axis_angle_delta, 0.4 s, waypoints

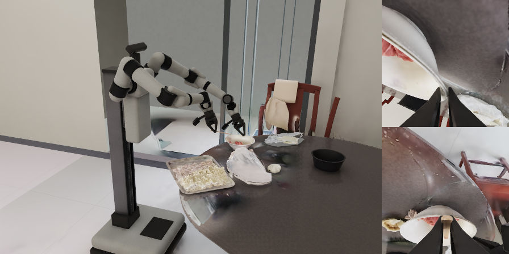R 405 165 108, 30 12 -95, -35 94 1, 7. L 555 289 58, 51 -29 -81, -2 94 -35, 8. Camera 906 -1659 820, -32 88 -34, 94 34 0

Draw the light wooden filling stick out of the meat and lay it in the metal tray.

right position: 0.3 -0.5 1.2; rotation: 0.34 -0.94 -0.03 13.5; gripper: 0.3
left position: -0.1 0.0 0.0; rotation: 1.00 0.09 0.04 0.1; gripper: 0.5
